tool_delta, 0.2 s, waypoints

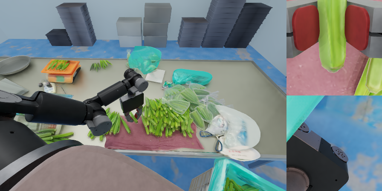R 559 796 -239, 0 100 0, 13 0 -99, 106. L -74 800 483, -1 100 -1, 87 1 50, 19. Base. Head 30 48. Camera 862, -1 74 67, 100 1 0

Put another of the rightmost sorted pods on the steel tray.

R500500500500500500499 L503498476498500507499 B500500500
